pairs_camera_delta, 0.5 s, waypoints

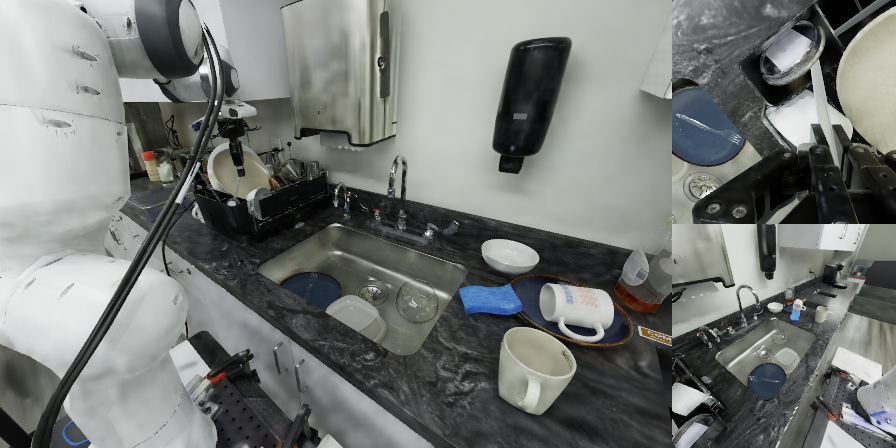R -311 -171 905, 5 88 47, -25 -45 86, 10. Camera 489, -5 -89 -45

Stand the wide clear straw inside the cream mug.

position x=+45 y=-119 z=-47 rotation rx=-1.4 ry=-0.8 rz=-0.2 grip=-10
